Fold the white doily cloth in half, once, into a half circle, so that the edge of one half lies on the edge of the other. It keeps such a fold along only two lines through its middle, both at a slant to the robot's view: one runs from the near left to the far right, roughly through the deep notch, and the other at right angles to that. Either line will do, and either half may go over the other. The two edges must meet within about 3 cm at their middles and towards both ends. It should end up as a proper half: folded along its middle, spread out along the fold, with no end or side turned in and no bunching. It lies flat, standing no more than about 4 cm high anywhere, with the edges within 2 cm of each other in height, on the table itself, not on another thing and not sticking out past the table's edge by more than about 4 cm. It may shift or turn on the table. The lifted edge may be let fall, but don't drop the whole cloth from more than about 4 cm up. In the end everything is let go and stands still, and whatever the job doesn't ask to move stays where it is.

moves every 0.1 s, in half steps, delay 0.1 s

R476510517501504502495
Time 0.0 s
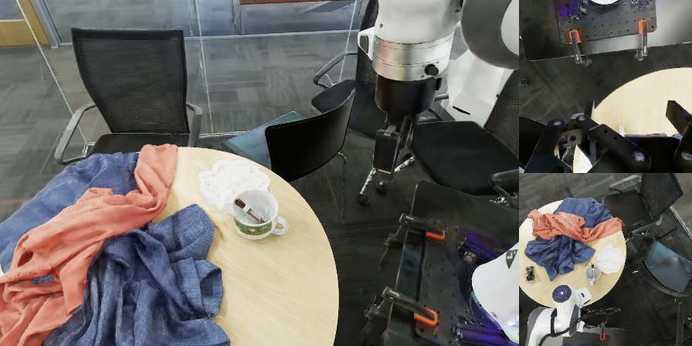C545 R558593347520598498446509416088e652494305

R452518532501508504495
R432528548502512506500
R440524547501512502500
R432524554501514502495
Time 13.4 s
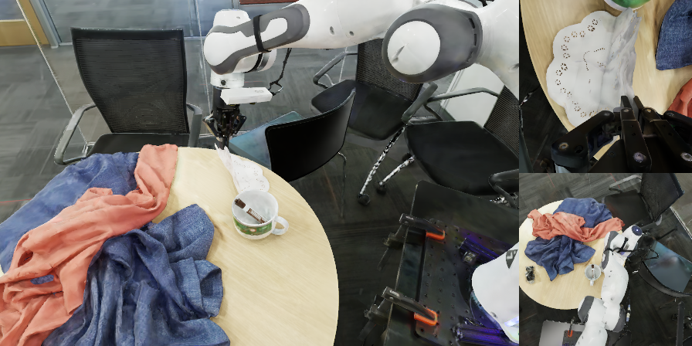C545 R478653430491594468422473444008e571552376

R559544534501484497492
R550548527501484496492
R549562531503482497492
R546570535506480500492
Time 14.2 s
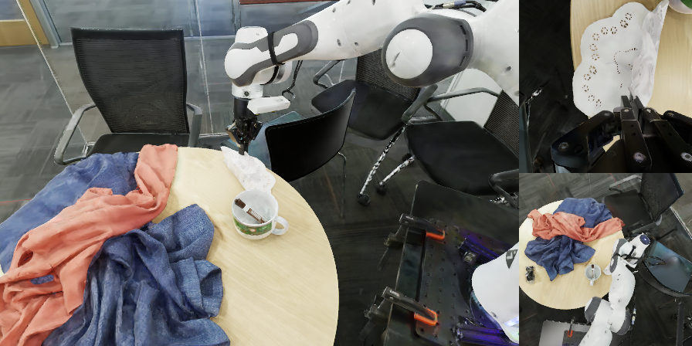C545 R491668438492595469431472433008e575557381

R524540519512480504492
R520534514511484500492
R520538508511486502492
R516540503512488504492
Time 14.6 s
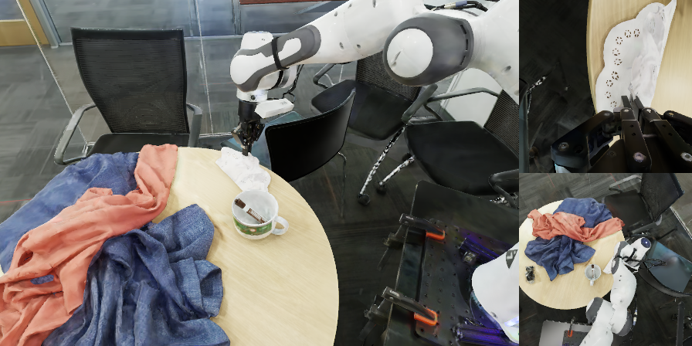C545 R492671441490595472436472428008e576557382

R514532504513488506492
R517522505511488507492
R517514505511488507492
R516508503511488507492
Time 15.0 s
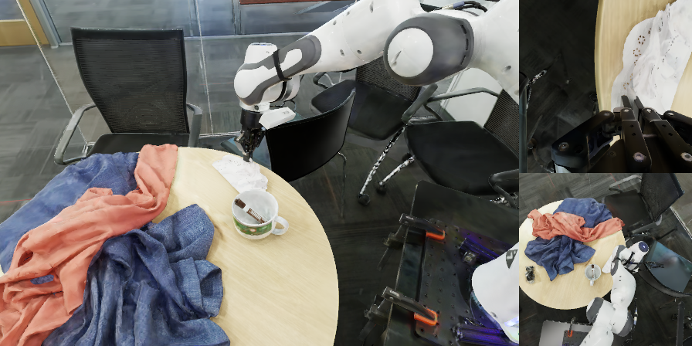C545 R493678442486596477440473424008e576557382

R517500500508488506492
R516494497507490502492
R514488497504492499492
R514486497504492499492
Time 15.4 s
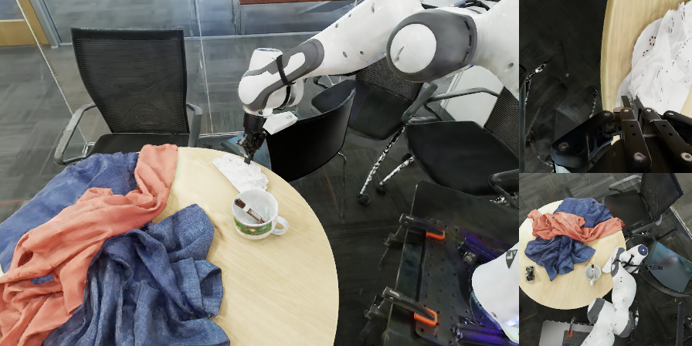C545 R494680442484596479443474422008e577556383

R512486498503494497492
R512488498503494497492
R510488499
R506492498
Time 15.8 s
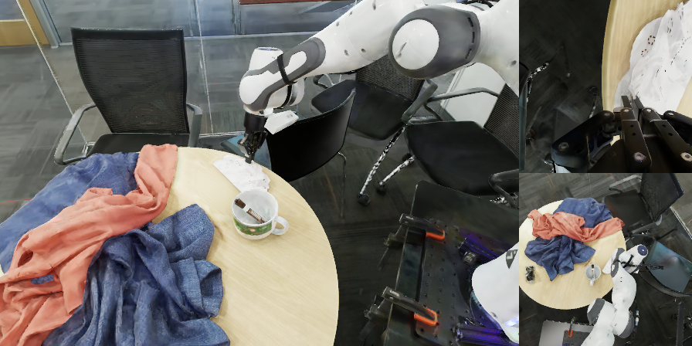C545 R495679442485597480445475421008e578554383

R504496499
hold
hold
hold
